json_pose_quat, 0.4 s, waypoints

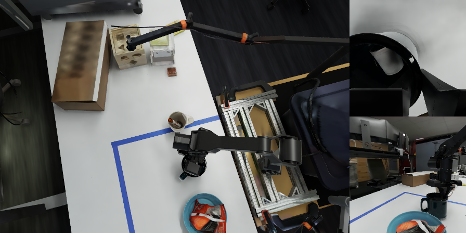R 284 -119 85, 3 7 -100, -59 -80 -8, 8. Camera 403 -43 1078, -7 -25 -96, -96 27 0
{"arm": {"position": [0.284, -0.119, 0.085], "rotation": [0.041, -0.949, 0.312, -0.004], "gripper": 0.008}}

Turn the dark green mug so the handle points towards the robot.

{"arm": {"position": [0.285, -0.119, 0.087], "rotation": [0.042, -0.949, 0.311, -0.013], "gripper": 0.000}}
